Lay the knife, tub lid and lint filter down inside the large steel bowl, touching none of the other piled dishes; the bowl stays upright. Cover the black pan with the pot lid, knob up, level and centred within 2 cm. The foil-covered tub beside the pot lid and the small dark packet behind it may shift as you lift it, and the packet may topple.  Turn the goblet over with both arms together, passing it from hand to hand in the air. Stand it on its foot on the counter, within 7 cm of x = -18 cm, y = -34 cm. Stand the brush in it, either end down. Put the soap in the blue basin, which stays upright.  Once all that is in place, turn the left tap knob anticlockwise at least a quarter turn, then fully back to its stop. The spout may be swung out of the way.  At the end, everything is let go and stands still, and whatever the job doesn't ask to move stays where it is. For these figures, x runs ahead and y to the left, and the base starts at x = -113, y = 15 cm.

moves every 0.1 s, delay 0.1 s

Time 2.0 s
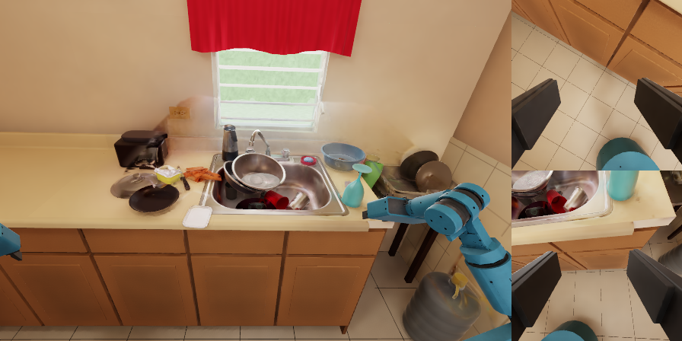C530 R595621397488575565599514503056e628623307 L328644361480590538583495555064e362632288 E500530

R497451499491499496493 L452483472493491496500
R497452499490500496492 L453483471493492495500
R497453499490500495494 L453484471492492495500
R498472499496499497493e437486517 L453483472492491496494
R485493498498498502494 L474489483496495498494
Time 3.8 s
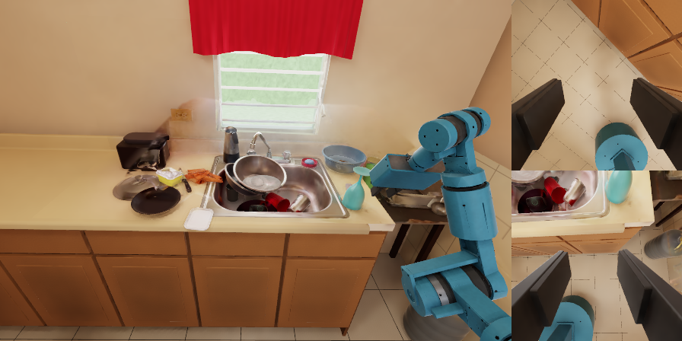C530 R594599395494586550600506501040e608600325 L297633344484596521571497570057e343614289 E500530

R500493500e500494500 Le501497498
R501493500e500494500 Le502497498
R500492500e500494500 Le502498498
R500492500e500493500 L500502500e502498497
R500492500e500494500 L500502500e502498497
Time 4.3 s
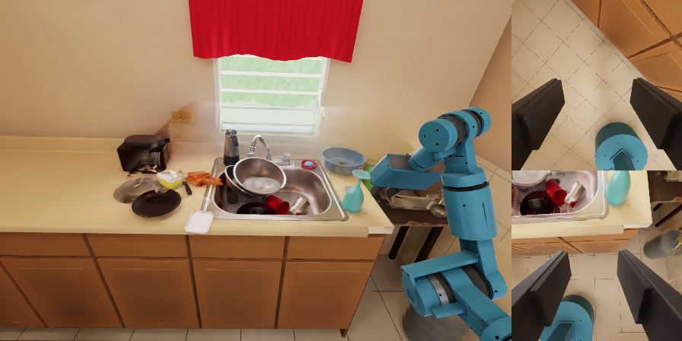C530 R592605396494586550600506502040e607607326 L297643341483596520570497571057e343623286 E500530

R500493500e500494500 L500503500e502498497
R500493500e500494500 L500503500e502498497
R500492500e501494500 L500503500e502498497
R500492500e501493500 L500503500e502498497
R500492500e500494500 L500503500e502498497
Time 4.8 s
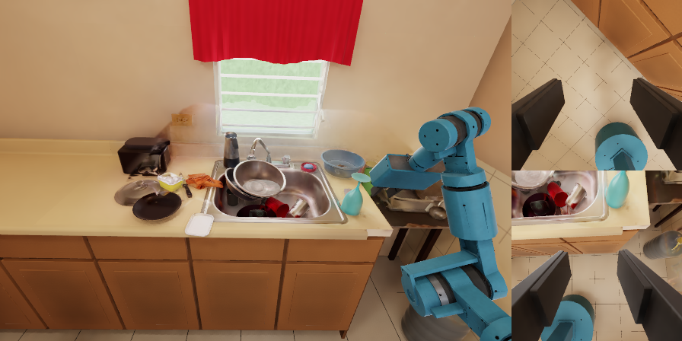C530 R593602395494586550600506501040e607603325 L297643344484596521571497570057e344622287 E500530

R500493500e500494500 L500503500e502498497
R500493500e500494500 L500502500e502498497
R500492500e500494500 L500503500e502498497
R500492500e500493500 L500503500e502498497
R500492500e500494500 L500503500e502498498
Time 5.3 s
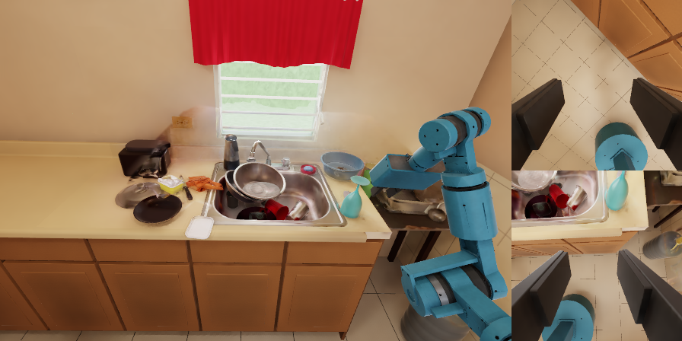C530 R592601396494586550600506501040e606602326 L296646345484596521571497570057e343623287 E500530

R500492500e500494500 L500503500e502498497
R500493500e500494500 L500502500e502498497
R500493500e500494500 L500503500e502498498
R500492500e500494500 L500503500e502498497
R500492500e500493500 L500503499e502497497
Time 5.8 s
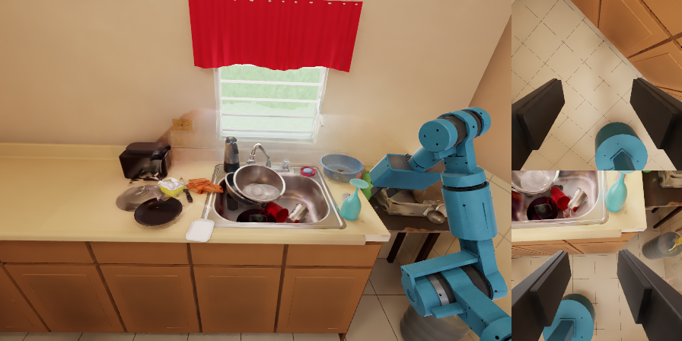C530 R593598396494586550600506501040e606599326 L296646346484596521571497570057e345621286 E500530

R500493500e500494500 L500503500e502498497
R500492500e500494500 L500503500e502497498
R500492500e500493500 L500503500e502497498
R500492500e501494500 L500502500e502497497
R500493500e500494500 L500503500e502497497
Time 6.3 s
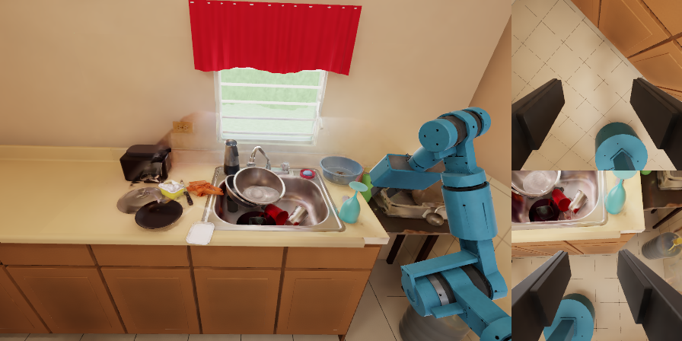C530 R592596393494586550600506501040e606597323 L296648342484596521571497570057e345621281 E500530

R500493500e500494500 L500503500e502497497
R499492500e500494500 L500503500e502497497
R500492500e500493500 L500503500e502497497
R500493500e500494500 L500503500e502497498
R500493500e500494500 L500503500e502497498
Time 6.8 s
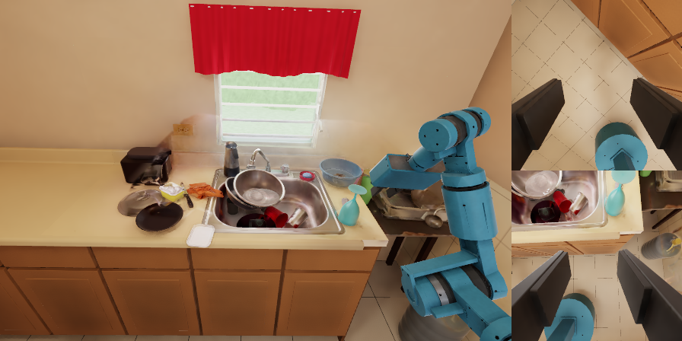C529 R593598396494586550600506501040e606599326 L296654345484596521571497570057e347625283 E500530

R500492500e500494500 L500503500e502497497
R500492500e500493500 L500502500e502497497
R500492500e500494500 L500503500e502497498
R500492500e501494500 L500503500e502497497
R500493500e501494500 L500502500e502497497
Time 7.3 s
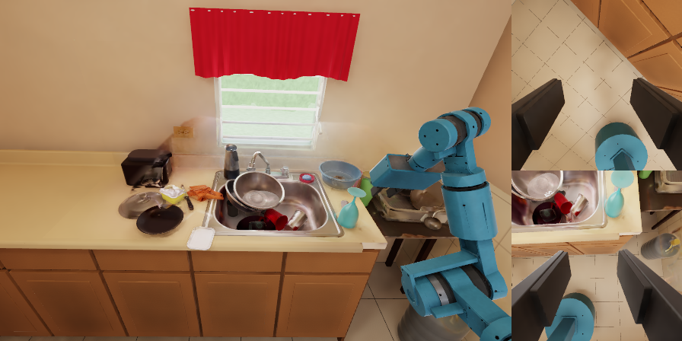C529 R593599395494586550600506500040e607600325 L297659345484596521571497570057e348628281 E500530

R500493500e500494500 L500503500e502497498
R500492500e500494500 L501504500e502497497
R500493500e500495500 L500503500e502497498
R500496499e500498500 L500502499e501499499
Re500499500 L500503500e500500499
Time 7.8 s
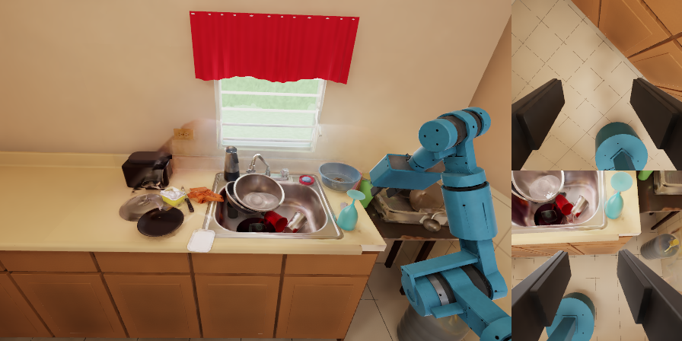C530 R599599395493586550600506502040e613601325 L303663339483597520570497571057e356630275 E500530

Re500500500 L500503500e500500499
Re500500500 Le500500500
Re500500500 Le500499500
hold
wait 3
E610575
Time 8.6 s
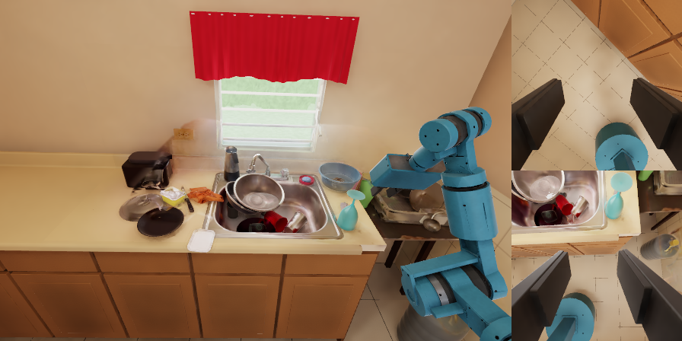C530 R599599395493586551600506502040e613601325 L303663339483596520570497571057e356630275 E502531

E610575
E563528
E515503
hold
hold
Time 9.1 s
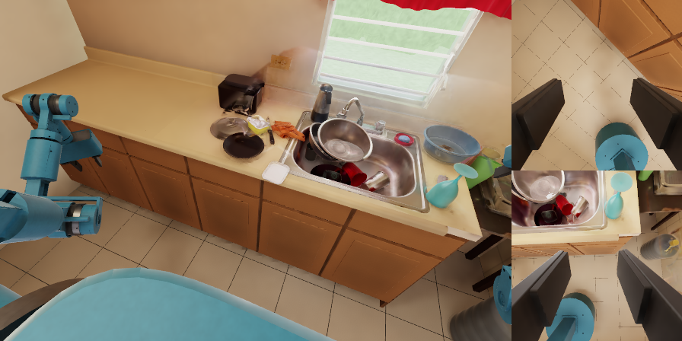C545 R645595348514586549593506463040e631597278 L351659413493596525592497538057e375626333 E522545

B505499497
B510497495
B514495494
B517494493
B518493492
B518493492
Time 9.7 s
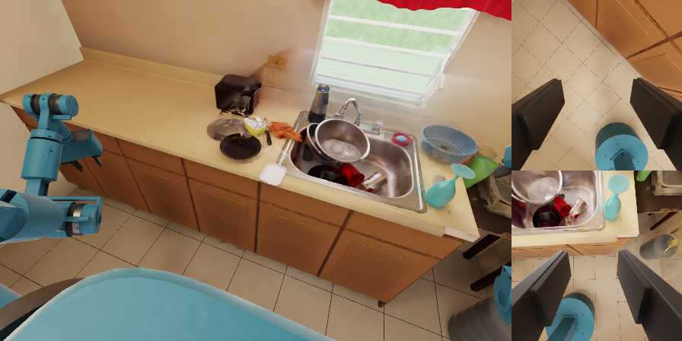C545 R646597350513586549593506464040e633598280 L352661413492596525592497539057e377627333 E522545

B518493492
B518493492
B518494493
B518494493
B518494492
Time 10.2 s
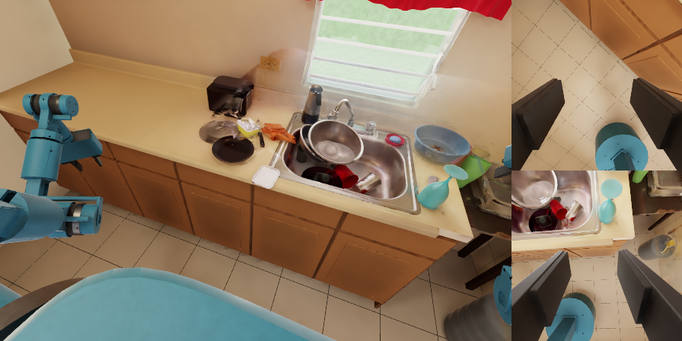C545 R647596346514586549593506463040e633598276 L353660411493596525592497538057e377627331 E522545

B518493492
B518493492
B519493492
B519493492
B519493492
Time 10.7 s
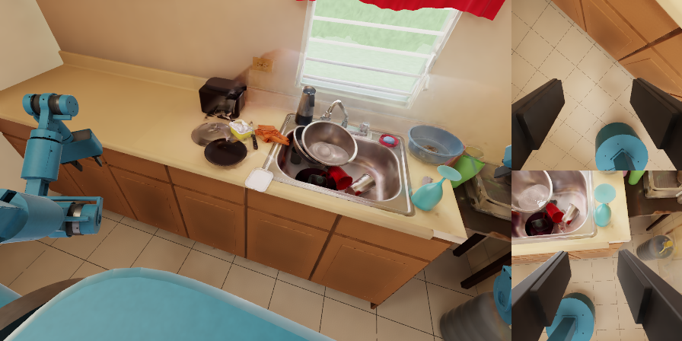C545 R649596344514586549592506462040e634598274 L356660411493596525593497537057e379627331 E522545

B518493492
B518493493
B518494492
B518494492
B518494493
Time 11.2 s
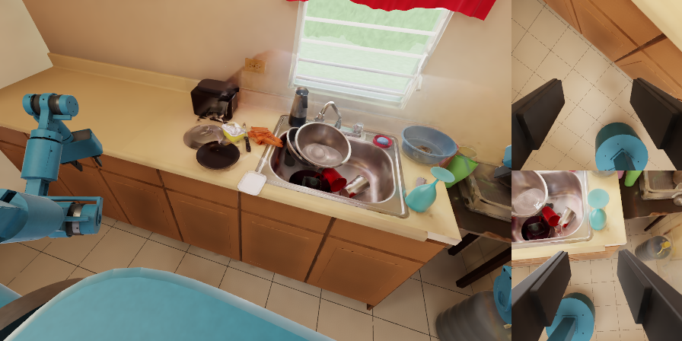C545 R647597347513586549593506464040e634598277 L353661410492596525592497539057e378627331 E522545

B518493492
B518493492
B518493492
B518493492
B518493493
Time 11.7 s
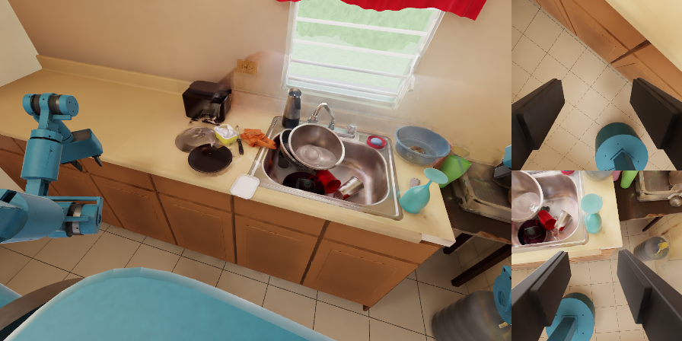C545 R646601343514586549592506462040e631602273 L353665411493596525593497537057e376631331 E522545

B518494493
B518494492
B518494492
B518493492
B518493492
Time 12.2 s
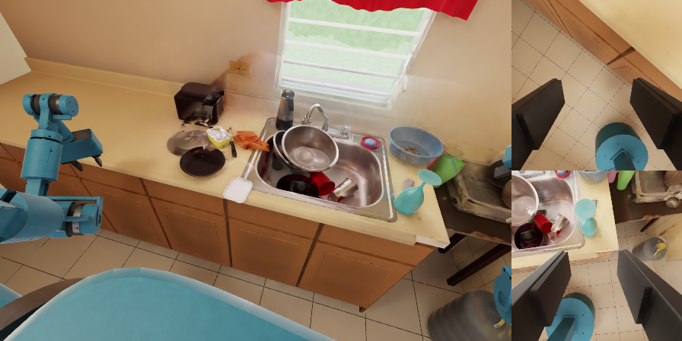C545 R647596344514586549592506462040e632598274 L354660412493596525593497537057e377627332 E522545

B519493493
B519493493
B519493492
B518493492
B518494492
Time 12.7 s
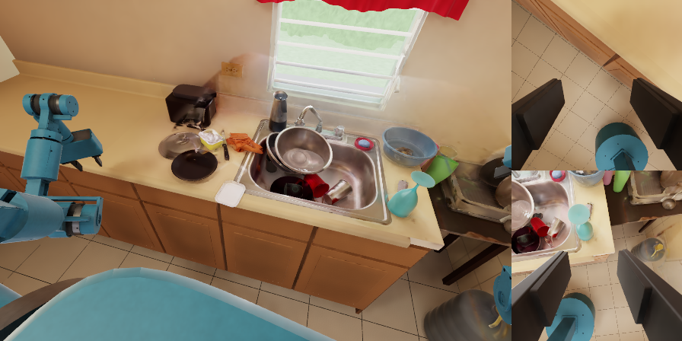C544 R648595347514586549593506463040e634596277 L354659411492596525592497538057e378625331 E522545

B518494492
B518494493
B518493492
B518493492
B518493492
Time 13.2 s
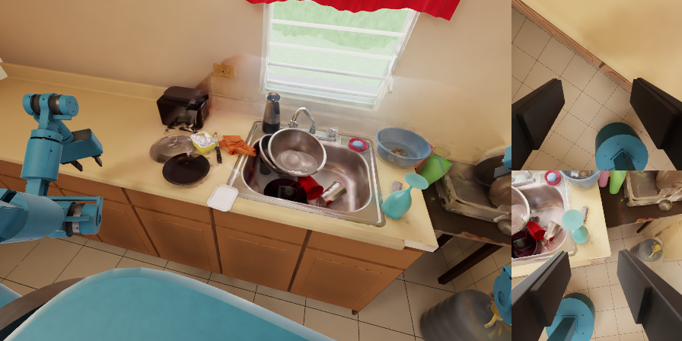C545 R647597345514586549593506463040e633599276 L353661410493596525592497538057e377628330 E522545

B518493492
B518494493
B519494493
B519494492
B519493492
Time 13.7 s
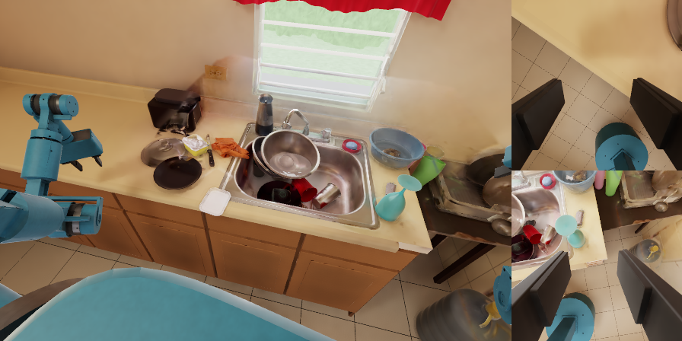C545 R647597341514586549592506462040e632599271 L353661408493596525593497537057e377628328 E522545

B518493492
B518493492
B518493492
B518494492
B518494493
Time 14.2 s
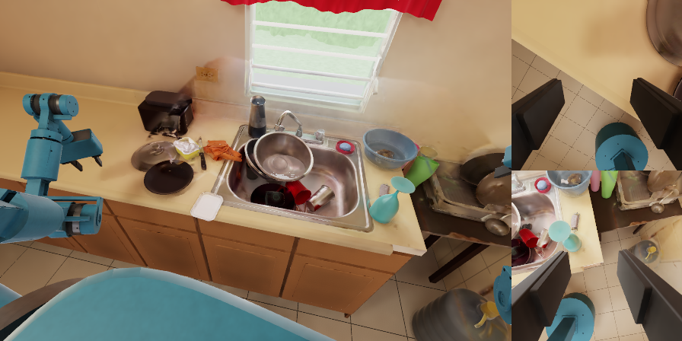C545 R646597345514586549592506462040e632598275 L353661412493596525593497537057e376627332 E522545

B518494493
B518493492
B518493492
B519493492
B519493492
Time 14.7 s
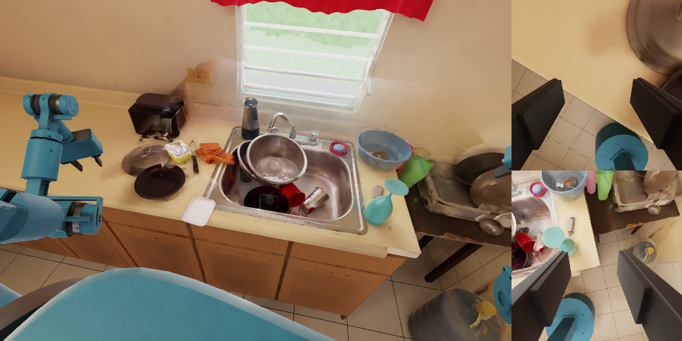C545 R648597343514586549592506462040e633598273 L354661411493596525593497537057e378627331 E522545

B519494492
B518494492
B518494493
B518493493
B518493492
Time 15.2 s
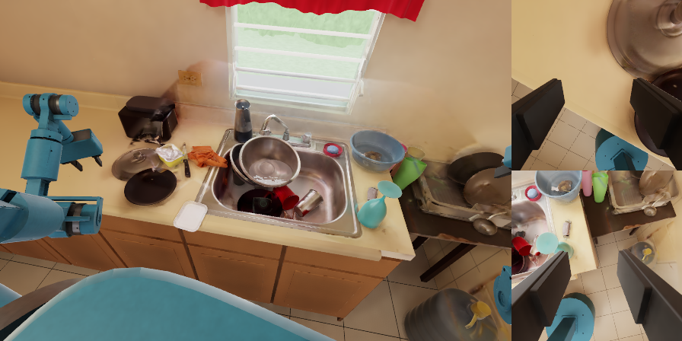C545 R646593344514586549593506463040e632594274 L352657410493596525592497538057e376623330 E522545

B518493492
B518494492
B518494492
B519494493
B519494493
